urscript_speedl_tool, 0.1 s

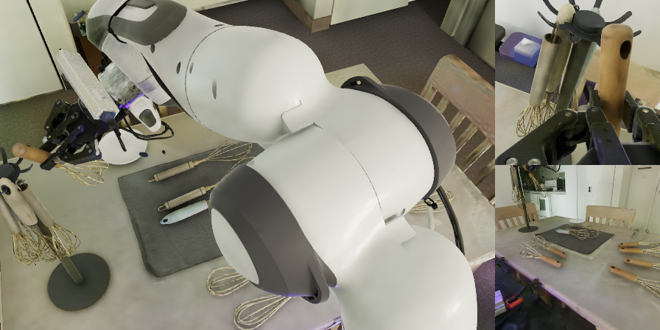R -355 587 496, -76 48 -44, -59 -21 78, 23. Camera 958, 0 77 63, 100 0 0

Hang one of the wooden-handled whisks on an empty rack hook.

speedl(in_tool([-0.002, -0.012, 0.020, 0.00, 0.00, 0.00]), a=5)
rq_move(255)
